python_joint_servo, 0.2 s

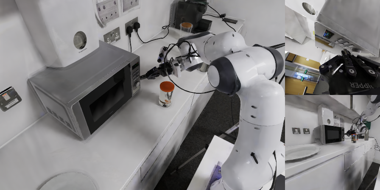R joints -29 23 -13 -109 83 86 109, 603 -177 140, 55 82 -14, 33 -36 -87, 1. Camera 149 442 769, 42 -57 -70, -81 -58 -1
arm.servo_j([-0.513, 0.402, -0.230, -1.907, 1.447, 1.500, 1.901])
arm.gripper.move(0.001)

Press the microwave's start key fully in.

arm.servo_j([-0.497, 0.391, -0.241, -1.927, 1.443, 1.553, 1.859])
arm.gripper.move(0.000)
